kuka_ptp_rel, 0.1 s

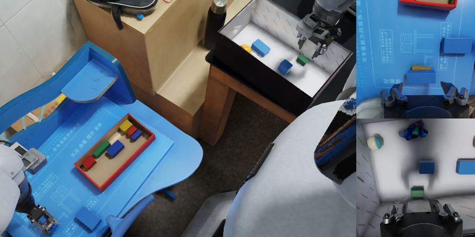R joints -72 -42 -21 121 31 -10 -25, 159 -541 55, -3 -17 -99, 98 -19 0, 46. L joints -55 -68 134 -86 -62 23 40, 481 300 18, -7 18 -98, -100 -5 6, 80. Camera 126 184 912, 24 -33 -91, -81 -58 0

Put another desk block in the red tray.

R: GRIP(46.5)
L: PTP_REL {A1 0.98, A2 -0.02, A3 -0.11, A4 0.40, A5 -0.03, A6 -0.01, A7 -0.67}
L: GRIP(80.9)
